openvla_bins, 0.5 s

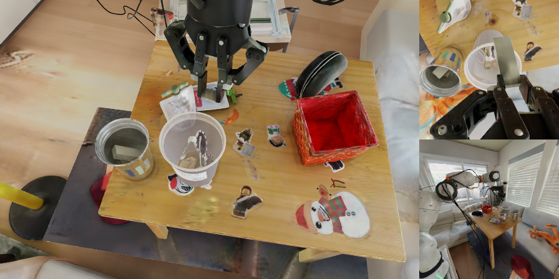R 2 -74 401, -7 64 76, 93 32 -19, 26. Camera 557, -1 -46 -89

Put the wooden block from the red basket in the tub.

109 163 133 113 115 124 0
